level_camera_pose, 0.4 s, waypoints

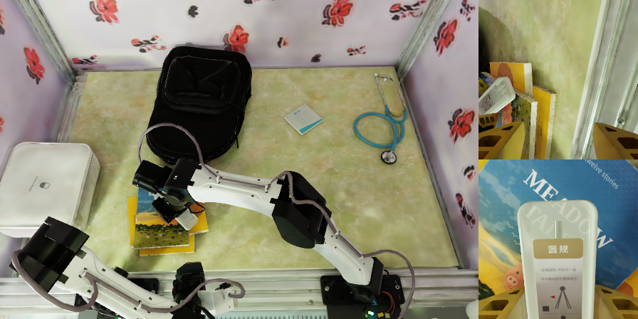R -169 877 373, -22 95 20, 70 1 72, 42. L -92 848 179, 13 72 68, 14 67 -73, 48. Camera 942, 0 86 51, 100 0 0
R458719343478595520570501572042 L477712295513572568514567427048

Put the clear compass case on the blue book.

R451716342475595519559499581036 L477712295512572568513566426048
